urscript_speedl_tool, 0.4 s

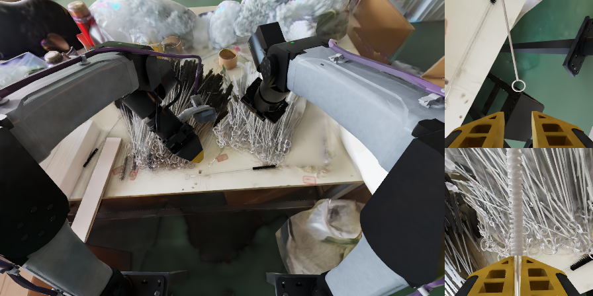R 82 423 357, -8 93 37, 74 30 -60, 1. L -75 408 216, 55 77 -33, 47 -61 -64, 18. Camera 570, -3 87 50, 100 4 0

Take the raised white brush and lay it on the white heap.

speedl(in_tool([0.118, -0.041, 0.048, 0.33, -0.10, -0.28]), a=5) # right
rq_move(255) # right
speedl(in_tool([-0.011, -0.048, 0.035, 0.31, -0.08, 0.30]), a=5) # left
rq_move(203) # left
